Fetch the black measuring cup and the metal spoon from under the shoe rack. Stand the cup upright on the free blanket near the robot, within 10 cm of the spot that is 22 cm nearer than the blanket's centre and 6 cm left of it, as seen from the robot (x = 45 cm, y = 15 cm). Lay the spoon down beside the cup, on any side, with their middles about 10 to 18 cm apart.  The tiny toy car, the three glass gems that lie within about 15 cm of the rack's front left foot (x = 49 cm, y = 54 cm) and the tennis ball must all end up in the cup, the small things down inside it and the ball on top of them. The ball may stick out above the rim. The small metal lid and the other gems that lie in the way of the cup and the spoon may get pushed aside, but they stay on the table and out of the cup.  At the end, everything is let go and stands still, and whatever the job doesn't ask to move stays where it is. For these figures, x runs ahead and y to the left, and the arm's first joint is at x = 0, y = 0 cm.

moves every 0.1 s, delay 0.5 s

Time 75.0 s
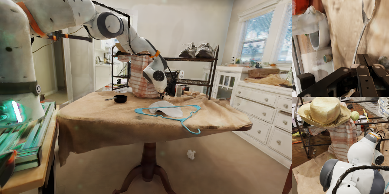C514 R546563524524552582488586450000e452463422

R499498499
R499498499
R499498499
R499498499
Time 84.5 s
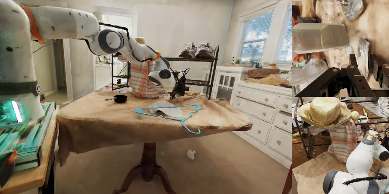C514 R569562519539554574485584447022e453481422

R501503498
R500503498
R500503498
R500503498
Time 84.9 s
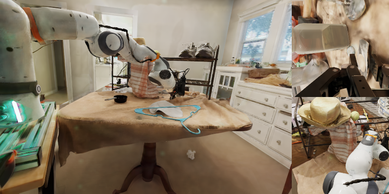C514 R569562519540553575485584448022e453483422

R500503498
R500503498
R500503498500500500478
R500503498500500500478
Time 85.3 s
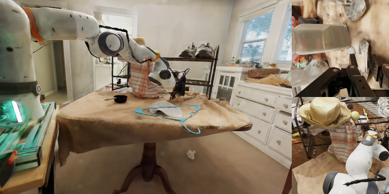C514 R569562519540553575485584448022e453483422

R500502498500500500481
R500498500500500500491
R500497501500500500494
R500497501500500500494
R500497501500500500494
R500497501
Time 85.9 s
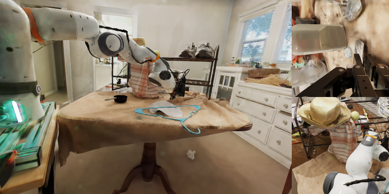C514 R569563519540554574485584448007e453484422

R500497501
R500497501
R500497500
R500497500
R500497500
R500497500
R500497500
R500497500
R500497500
R500497500
R500497500
R500498500
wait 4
R497500494
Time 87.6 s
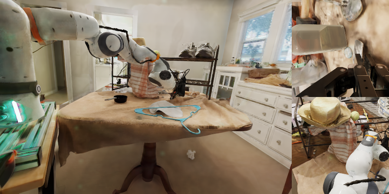C514 R569563519540553575485584448007e453483422

R495499489500500501494
R494497483501501502494
R493495479
R494494475502503502494
R494494472501505502494
R495495470501507502494
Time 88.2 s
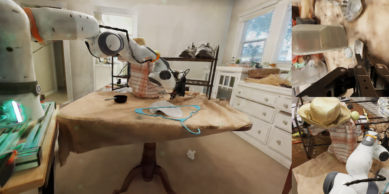C514 R569563518539554574485584447007e453481421

R496495468501509501494
R499494466500510501494
R502492465500510500494
R508487463500512500494
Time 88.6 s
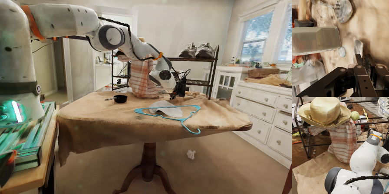C514 R568562512540554574481584449007e455474420

R512483462500513500494
R516481462500514500494
R517481462499514499494
R515484468499512499494
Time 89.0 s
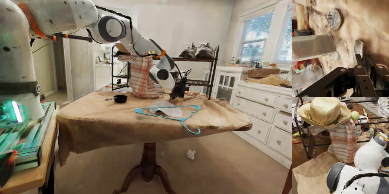C514 R568561504545554571475584452007e456465417

R512487473499510499494
R508493482500507500494
R505497488500504499494
R504500492
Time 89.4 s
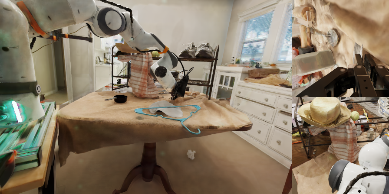C514 R573557494554554564469584455007e457460414

R503501494
R504500494
R504499494
R505499495
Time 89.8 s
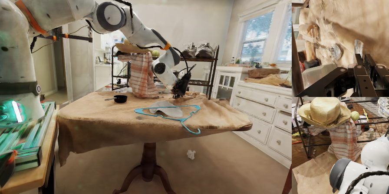C514 R575553489558554560466584458007e457456413

R504499496
R503499498
hold
hold
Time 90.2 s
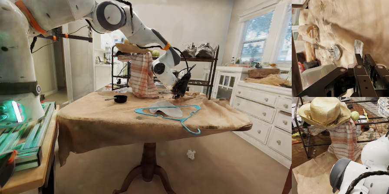C514 R575554488559554560466584458006e457456413

hold
hold
R498493492500501500494
R497487482500502500494
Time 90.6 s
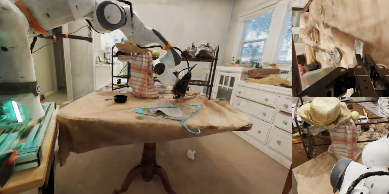C514 R576553487560554559466584458006e457456412

R492477467500503500494
R487470455500503501494
R476467448500499501494
R465467445501495501494
R449471445502489501494
R435476445502483501494
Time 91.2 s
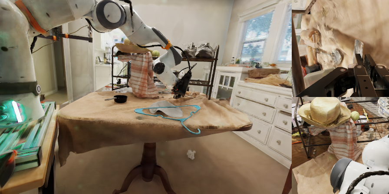C514 R576551484562553558466584459006e457452411

R423480449501479502494
R415482453502477502494
R408484461502477501494
R404485467502477500494
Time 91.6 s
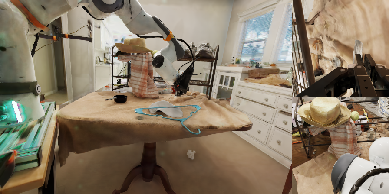C514 R573543468562554557466584458006e455438403

R401488472501477500494
R400490475501476500494
R401490476501477499494
R402490475502477499494
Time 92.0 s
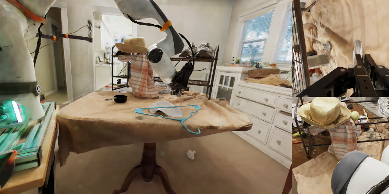C514 R557539451551554566474584452006e448422391

R405491474502478499494
R408491474502478499494
R416496475502481499494
R424501477502483499494
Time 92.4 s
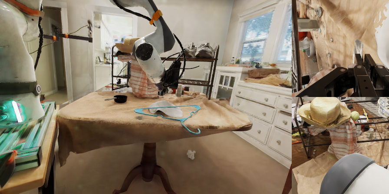C514 R532539442537555575485583447006e439411383

R435511480502487499494
R445519482502490499494
R455528484502493500494
R463535485503495501494
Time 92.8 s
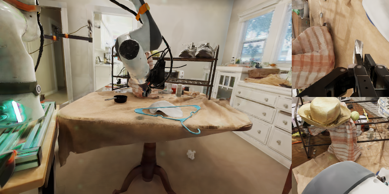C514 R507539432522555581497583444006e431404377

R472537488503496501494
R480538490503497501494
R489532495503498501494
R496527499503499501494
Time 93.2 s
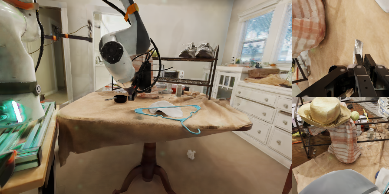C514 R490545425516555582504583444006e428403374

R502521503503499501494
R506518504503499501494
R507513504503499501494
R507509504503500501494
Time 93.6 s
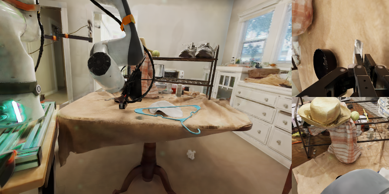C514 R482555421514555582505582444006e434406374

R506506504504500501494
R506504504504500500494
R505503504503500500494
R506503504503500500494
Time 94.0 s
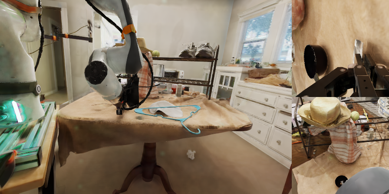C514 R481559420513556582505582443006e438409374

R505503503
R503502502
R501502501
hold
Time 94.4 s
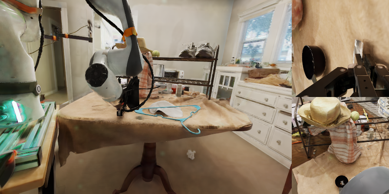C514 R481560421513555582505583444006e440410374

hold
R499498501
R499498501
R499498501
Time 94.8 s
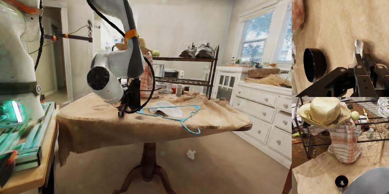C514 R483561421514553584504584446006e442411374

R499498501
R499498501
R499498500
R499498500
R499498500
R499498500
R499498499500499500515
R499498499500500500515
R499498499500500500515
R499499499500500500506
hold
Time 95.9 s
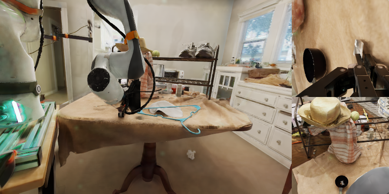C514 R482561422513553584504584446006e442412374

R498500499
R498500499
R498500499
hold
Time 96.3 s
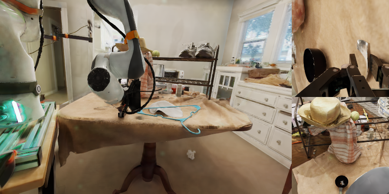C514 R483561422513553584505584446022e442412374

hold
hold
R498498492
R497496485
R497486480
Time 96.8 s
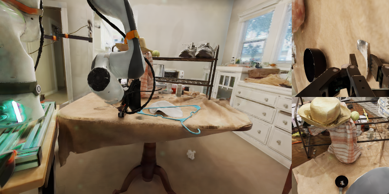C514 R483561421513553584505584446022e442412374

R498475478
R498459485500500500500
R497447492500499499500
R491447512500495494500
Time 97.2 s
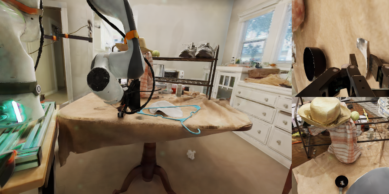C514 R482561420512553584505584446022e441411373

R484453529499491489500
R473467551497485483500
R465480568495480478500
R463489578493478474500
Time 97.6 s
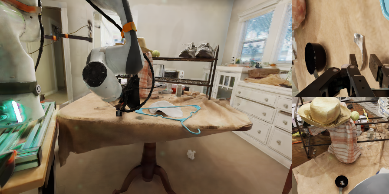C514 R481554415512554584506584446022e435407371

R462493582493477473500
R464494581493477472500
R466494579494477471500
R468496579494478471500
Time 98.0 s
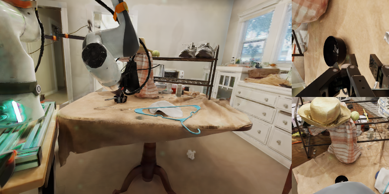C514 R476542425509552585525582448022e422400373

R471499579495479472500
R474504582496481473513
R477509584497482475513
R478518586498483476510
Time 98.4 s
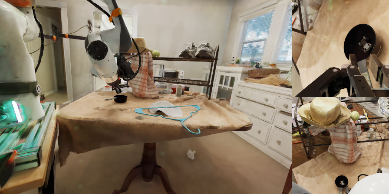C514 R463539449502554584558568455022e414397379

R479528587498484478500
R481538588499486480500
R482546589499487481500
R484551588499488482500
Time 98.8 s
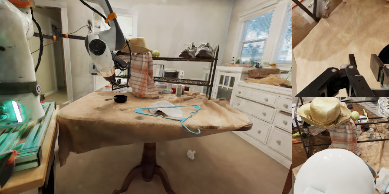C514 R452537471500556583584546469033e410398386

R484553588499489483500
R486551579499491485500
R489549571499492486500
R493543555498495489500
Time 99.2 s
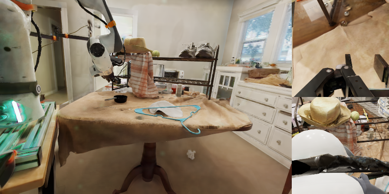C514 R445539494499554584596525486034e414402397

R496537543497497491500
R499530528497499494500
R500524517497500497500
R501520509497501499500
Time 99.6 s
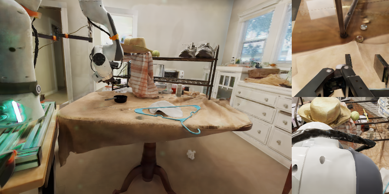C514 R438547516497551586600508498034e421412411

R501518506496502500500
R500517505496502500500
R498517505497502500500
R497515505
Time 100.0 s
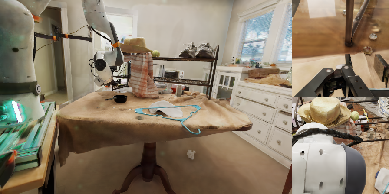C514 R437552525497550586600501503034e423418419

R497512504
R499508502
R502502501
R503498500
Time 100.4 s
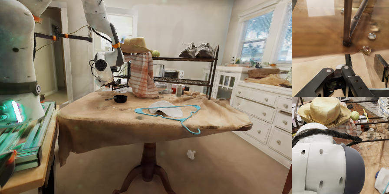C514 R438553526498552586600500502034e423420420

R502496499
R500496499
R499496498
R499497498
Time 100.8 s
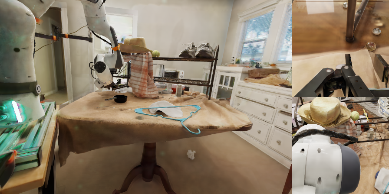C514 R437557527499553585600501501034e423422423

R499497498
R499497498
R499497498
R499497498
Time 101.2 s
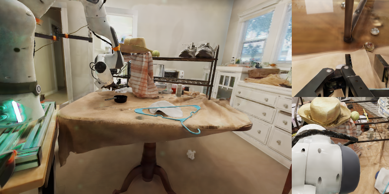C514 R437557527499553585600500501034e423422423

R502498505
R505501511
R509503519500501500500
R512507525
R513511530499502501500
R512517532499502501500
R509521530499502502500
R508524526499502502500
R506526521499502502500
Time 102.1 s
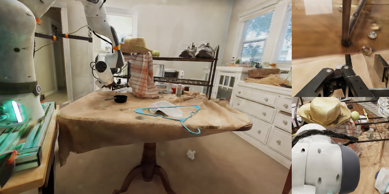C514 R439555530500552585600499500034e423423423

R505527517499502502500
R504527514
R503526513
R503522511
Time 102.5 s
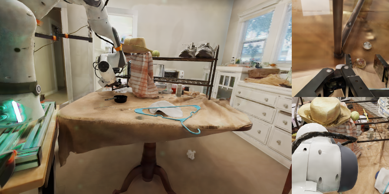C514 R442556537501552585600499499034e424426426

R503517509e497515513
R503514507e496512511
R503511506
R501510506
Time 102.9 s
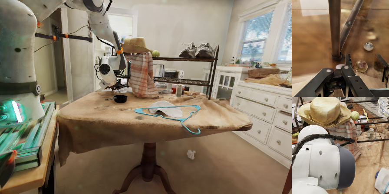C514 R442560540502552585600499498034e425430429

R501509506
R501509505
R501508503
R501505502
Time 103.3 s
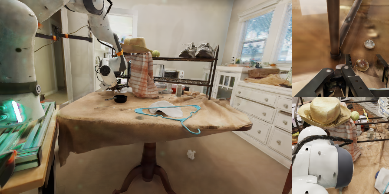C514 R443562541502553585600499499034e424432431

R501502501
hold
R499501498
R499501498
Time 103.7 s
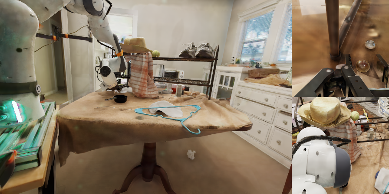C514 R443564542502553585600500498034e424433432

R499501498
R499501498
R499501498
R499501498
